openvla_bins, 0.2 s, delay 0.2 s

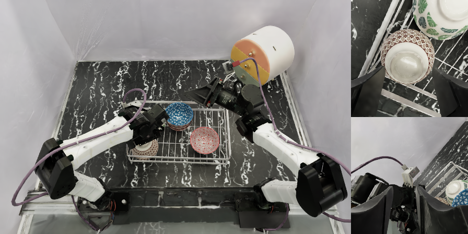R 46 -84 783, -87 -47 14, 23 -14 96, 36. L -129 84 927, -21 4 98, 90 -38 21, 71. Camera 960, -2 -52 -85

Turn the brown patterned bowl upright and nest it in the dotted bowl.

128 128 128 128 128 128 108 128 128 128 128 128 128 211
